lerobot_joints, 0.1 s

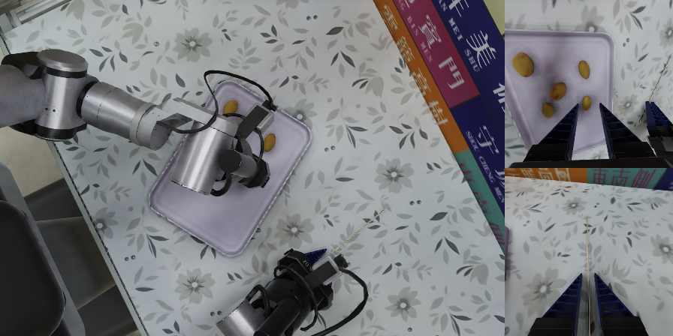R joints -5 -23 9 -100 -21 48 -89, 441 -240 11, 70 16 -70, 21 -98 0, 25. L joints -41 9 -35 -89 22 92 10, 383 -16 53, 24 -14 -96, 47 -85 24, 42. Camera 352 -67 1307, 3 4 -100, 89 -45 1
{"right_j1.pos": -5.2, "right_j2.pos": -23.3, "right_j3.pos": 9.2, "right_j4.pos": -100.0, "right_j5.pos": -21.1, "right_j6.pos": 47.6, "right_j7.pos": -88.8, "right_grip.pos": 24, "left_j1.pos": -40.8, "left_j2.pos": 8.9, "left_j3.pos": -34.6, "left_j4.pos": -89.5, "left_j5.pos": 22.1, "left_j6.pos": 92.1, "left_j7.pos": 9.9, "left_grip.pos": 40}

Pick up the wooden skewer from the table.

{"right_j1.pos": -5.2, "right_j2.pos": -23.2, "right_j3.pos": 9.4, "right_j4.pos": -99.0, "right_j5.pos": -21.2, "right_j6.pos": 46.8, "right_j7.pos": -89.0, "right_grip.pos": 23, "left_j1.pos": -40.8, "left_j2.pos": 8.9, "left_j3.pos": -34.6, "left_j4.pos": -89.5, "left_j5.pos": 22.1, "left_j6.pos": 92.1, "left_j7.pos": 9.9, "left_grip.pos": 40}
